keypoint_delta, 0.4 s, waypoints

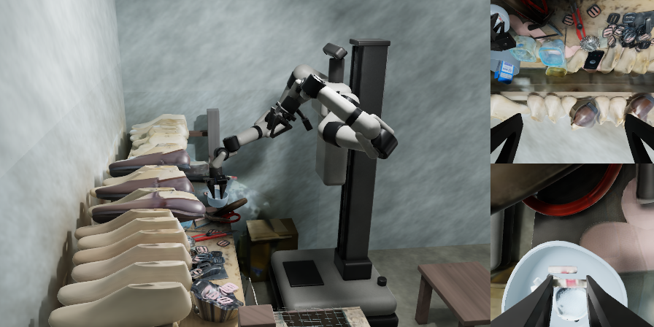R -117 822 1821, 6 97 -24, -96 -1 -28, 28. L 91 452 1574, -57 82 -2, 7 2 -100, 89. Camera 859, 0 34 94, 100 0 0

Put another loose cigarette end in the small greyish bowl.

R502507498517499503488500494
